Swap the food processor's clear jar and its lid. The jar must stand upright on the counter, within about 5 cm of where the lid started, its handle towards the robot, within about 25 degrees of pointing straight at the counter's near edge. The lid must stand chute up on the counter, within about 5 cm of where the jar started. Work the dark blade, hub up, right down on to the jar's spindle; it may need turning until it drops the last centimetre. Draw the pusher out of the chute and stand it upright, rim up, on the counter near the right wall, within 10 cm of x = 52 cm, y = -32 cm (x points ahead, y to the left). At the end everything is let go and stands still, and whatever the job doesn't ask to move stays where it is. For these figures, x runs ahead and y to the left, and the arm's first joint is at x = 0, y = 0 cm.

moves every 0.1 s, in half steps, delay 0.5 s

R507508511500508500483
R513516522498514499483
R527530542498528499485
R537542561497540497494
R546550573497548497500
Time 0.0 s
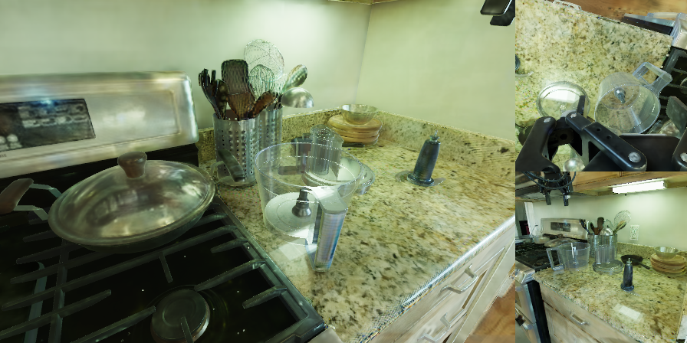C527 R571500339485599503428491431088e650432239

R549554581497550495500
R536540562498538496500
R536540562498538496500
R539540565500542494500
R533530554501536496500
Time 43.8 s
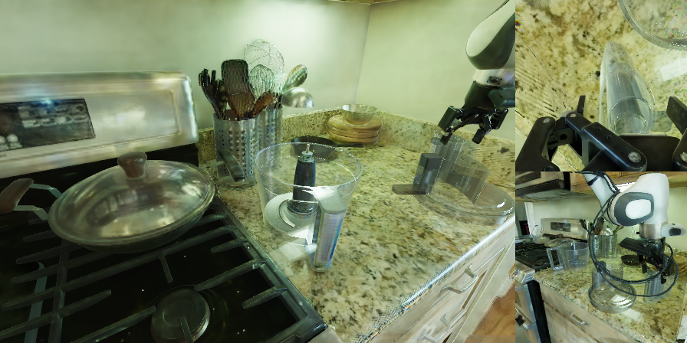C527 R639568415499598517400500495088e628438307

hold
hold
hold
R498478499
R495452496
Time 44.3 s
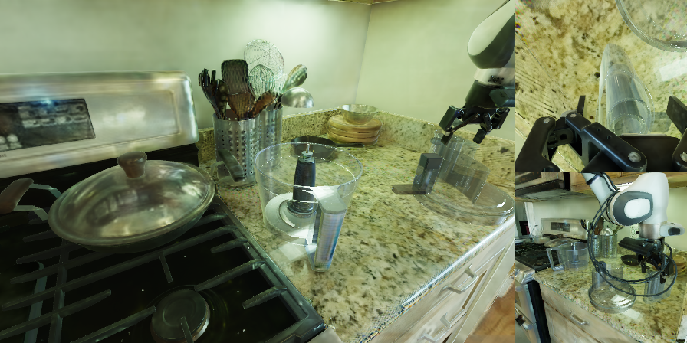C527 R639567414499598518400500495088e628438306

R468424478499504502460
R443402456496510502460
R424420438495516503460
R416444426493520502464
R419472423493520502473
R443490438492516501482
R444496442492516501491
R443496444492518501500
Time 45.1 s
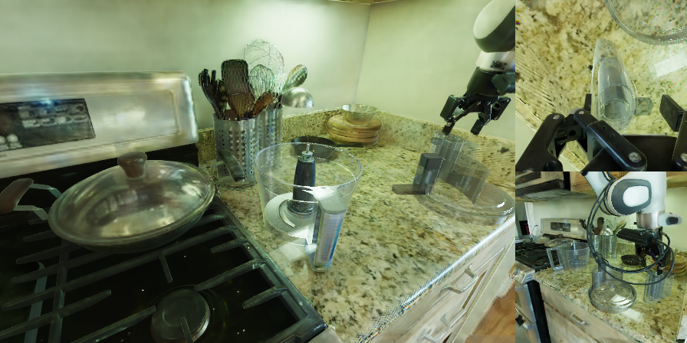C527 R634558413498598518400498497072e629435300

R433494440494520500500
R442492448494516500500
R439490445494516500500
R437490444494518500500
R430490440494520500500
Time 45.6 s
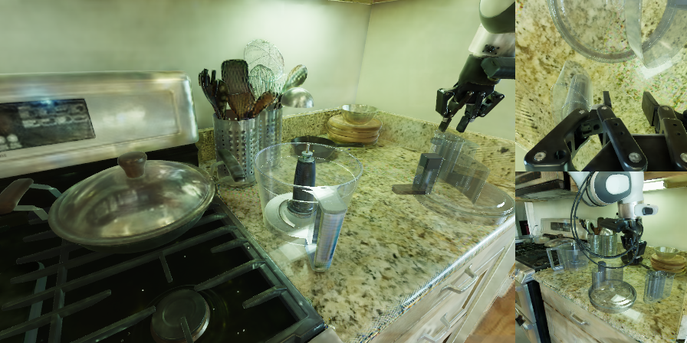C527 R620553402496599516400495505040e629430289

R443492449496516499500
R442492448496516499500
R440492447494518500500
R433492440493520499500
R445492450493516499500
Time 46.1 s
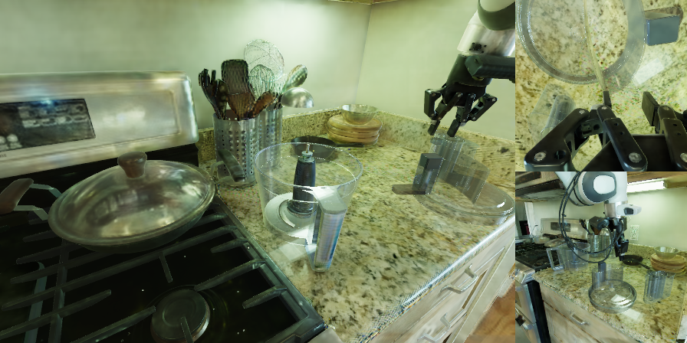C527 R607552393495599514401493514040e629428284

R442490451494516500500
R439490448494518500500
R432492442494520500500
R442492451496516499500
R441492449494516500500
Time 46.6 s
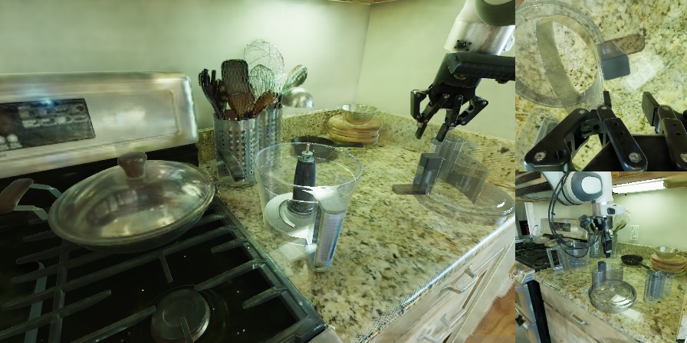C527 R594551384494599513403491523040e629427279

R439492448494518500500
R432492442493520499500
R442492451494518500500
R438492450494518500500
R435494447493520502500
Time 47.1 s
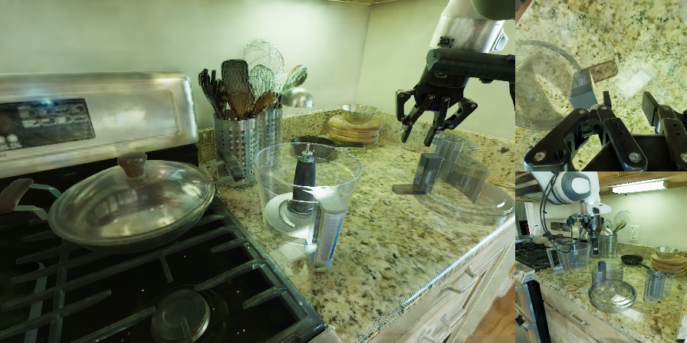C527 R582550375493599512405490530040e629427275

R427494441493520502500
R438494450493518502500
R435494447493518502500
R435494447492520503500
R432494447492520503500
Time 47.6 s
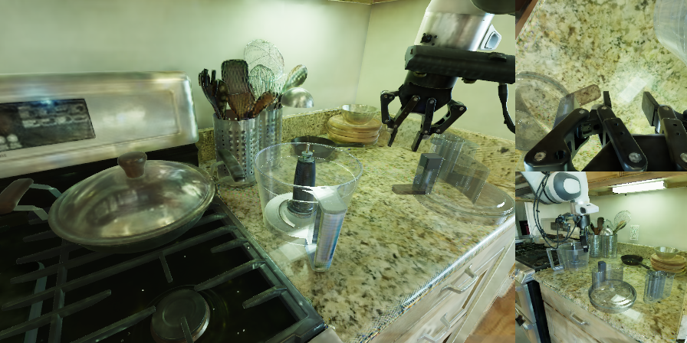C527 R570550367493599511408489538040e628427272

R435494450492518503500
R443494456493518502500
R450494466493516502500
R458494472493514502500
R463494479493512502500
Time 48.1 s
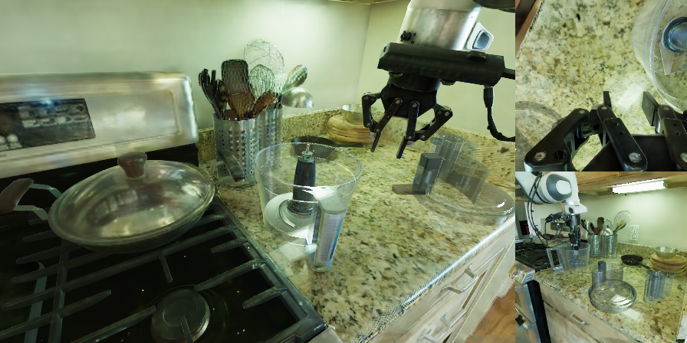C527 R558549358492599510412488545040e626427271

R467494483494512500500
R468494486494510500500
R468494486494510500500
R468494486494510500500
R469496487493510499500
